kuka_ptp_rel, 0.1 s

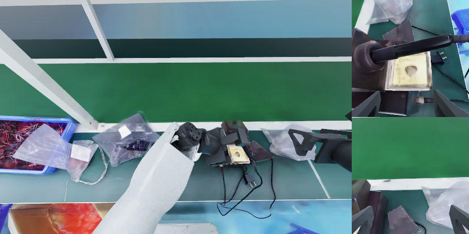R joints 29 -44 -5 126 -55 -32 -27, 470 -360 257, 83 -1 -56, -2 -100 -1, 89. L joints 7 6 -33 -94 -30 25 66, 454 -157 152, 4 -76 -65, -100 -2 -3, 61. Camera 305 23 605, 54 0 -84, -1 -100 0

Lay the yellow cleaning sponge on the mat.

R: GRIP(89.9)
L: PTP_REL {A1 0.07, A2 -0.17, A3 -0.11, A4 0.34, A5 -0.06, A6 -0.13, A7 -0.23}
L: GRIP(62.2)
